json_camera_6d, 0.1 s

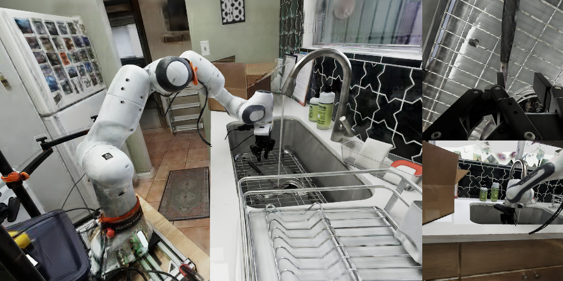R 262 90 1059, 9 88 47, 90 -28 34, 40. Camera 707, -12 -89 -44
{"arm": {"position": [0.262, 0.090, 1.059], "rotation": [-0.435, -0.393, 0.810, 0.896, -0.281, 0.345], "gripper": 0.040}}

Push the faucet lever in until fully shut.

{"arm": {"position": [0.248, 0.077, 0.972], "rotation": [-0.595, -0.256, 0.762, 0.783, -0.400, 0.478], "gripper": 0.039}}
